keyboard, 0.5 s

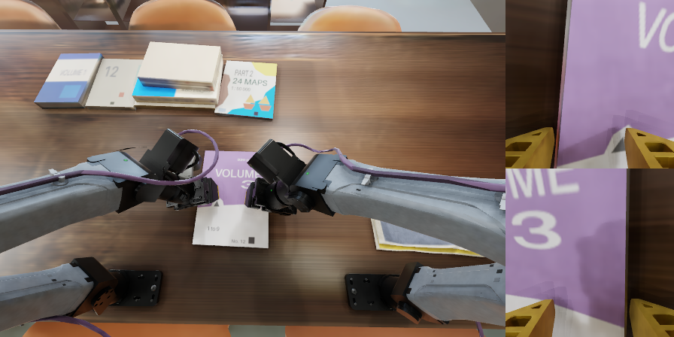R 23 530 142, -34 94 9, 93 35 -11, 46. L -127 530 155, 32 94 12, 94 -33 12, 45. Camera 554, 0 91 41, 100 0 0

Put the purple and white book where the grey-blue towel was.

R> d32 f8 s5 e3 l3 x1 L> a38 f12 s4 k2 e1 j5 x1
